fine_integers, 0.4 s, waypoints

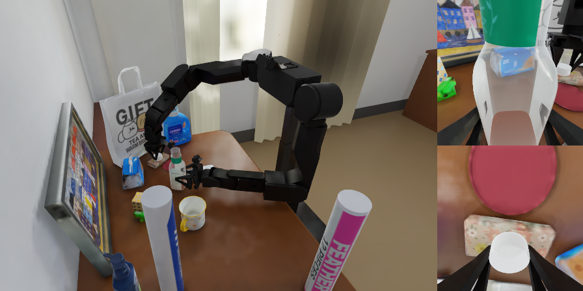R 614 -268 37, 0 1 -100, 71 71 1, 42. L 556 -45 72, 81 -58 -10, -58 -81 0, 62. Base. Camera 735 830 826, -31 -76 -56, -93 38 0
61405,-26787,3675,-12040,-28981,-153,4168,55596,-4497,7184,19661,-6318,17773,6216,0,0,0

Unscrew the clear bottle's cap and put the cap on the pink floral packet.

61363,-26829,3667,-12049,-28968,-116,6994,55620,-4465,7184,19672,-6351,17778,9474,0,1,1
